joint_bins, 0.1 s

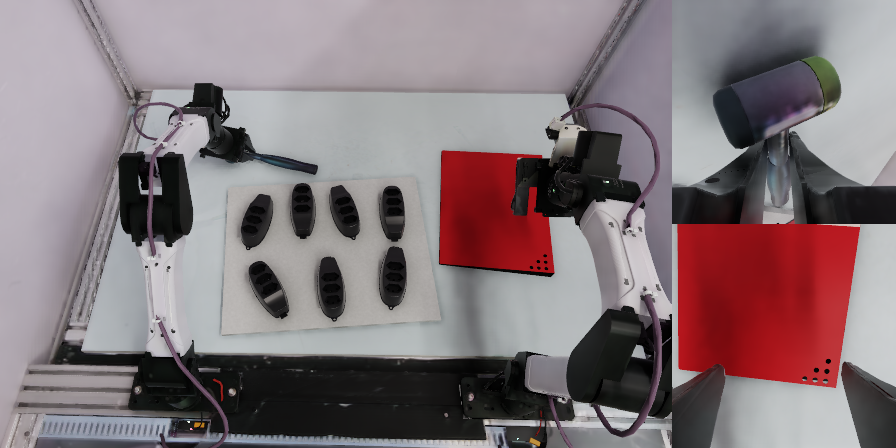R joints -10 76 63 -39 -7 -8, 330 -352 170, 63 1 -78, 0 -100 -1, 87. L joints 0 137 109 -37 6 -77, 549 251 21, 41 -12 -90, 88 -22 43, 15. Camera -160 21 945, 49 1 -87, 2 -100 0

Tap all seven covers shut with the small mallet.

128 128 128 128 128 128 249 128 129 147 105 127 131 0
